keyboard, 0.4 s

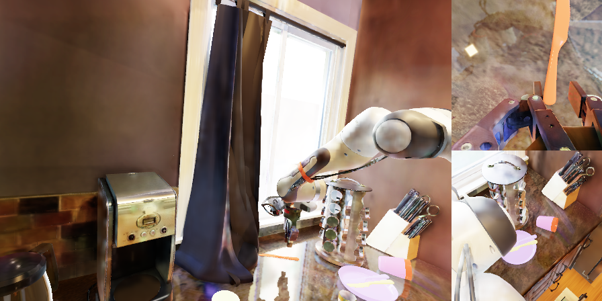R 307 458 893, -1 100 3, 3 -3 100, 35. Camera 538, 1 10 100, 100 -8 0

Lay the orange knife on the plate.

> d1 r1 s1 x1
